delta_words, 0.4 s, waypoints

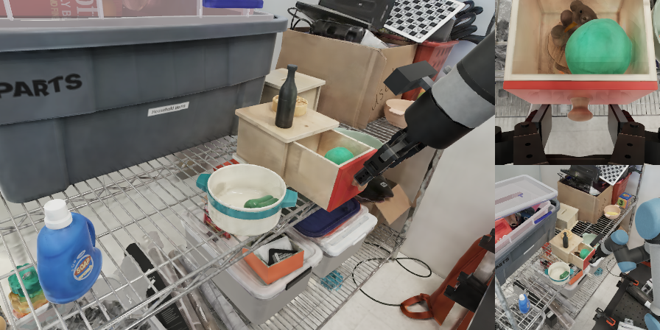R 228 268 454, -32 88 35, 74 0 67, 45. Camera 356, 4 52 86, 100 -8 0

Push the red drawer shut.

R left 53 down 2 away 58 tipaway 0
